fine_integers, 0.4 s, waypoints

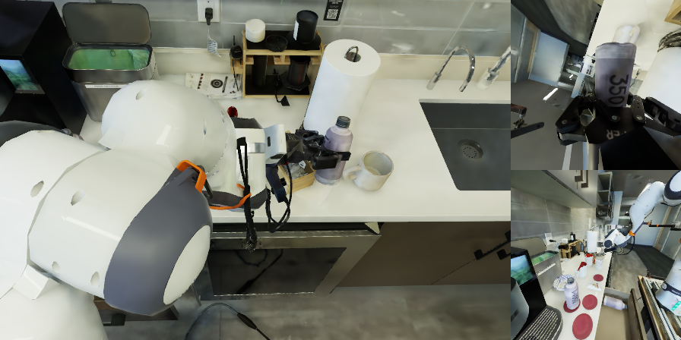R 521 -431 415, 19 -97 -16, 91 24 -34, 65. Camera 13 -203 1047, 56 -3 -82, 2 -100 5
52094,-43096,41451,9381,16662,-12323,6490

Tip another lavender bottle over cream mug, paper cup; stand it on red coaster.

49308,-30184,42369,9025,16787,-11122,2502
